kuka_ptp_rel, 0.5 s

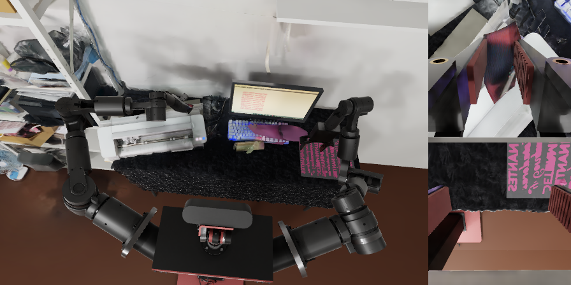R joints -69 61 126 -111 44 142 16, 446 -431 213, 2 1 -100, 0 -100 -1, 86. L joints 3 43 -13 -103 -66 70 -49, 594 189 270, 49 -19 -85, -57 -81 -14, 24. Camera -160 6 1352, 46 3 -89, 9 -100 2

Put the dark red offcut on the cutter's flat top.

L: PTP_REL {A1 3.20, A2 -5.59, A3 -1.37, A4 -1.47, A5 -1.66, A6 -4.68, A7 8.67}
L: GRIP(20.3)
